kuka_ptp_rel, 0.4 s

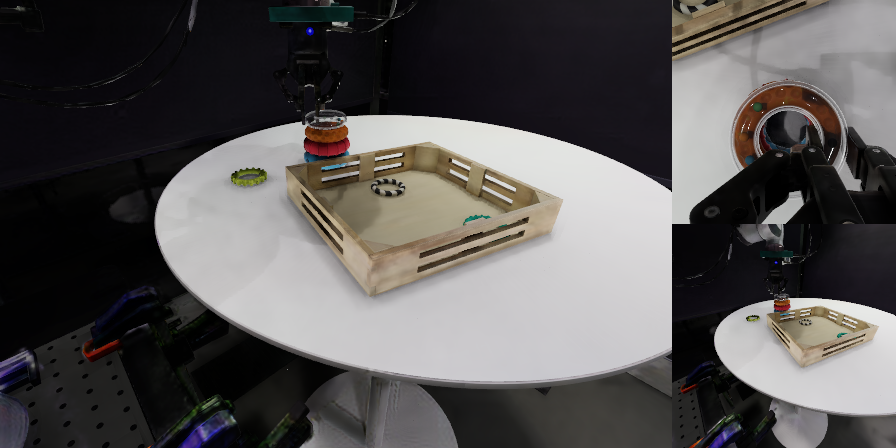R joints 19 34 6 -86 -12 105 -23, 592 223 95, -19 -24 -95, -79 61 1, 24. Camera 177 -329 267, 56 64 -52, 75 -66 -1

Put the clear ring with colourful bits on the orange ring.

PTP_REL {A1 -0.01, A2 0.32, A3 0.03, A4 0.35, A5 0.10, A6 -0.04, A7 -0.02}
GRIP(45.4)
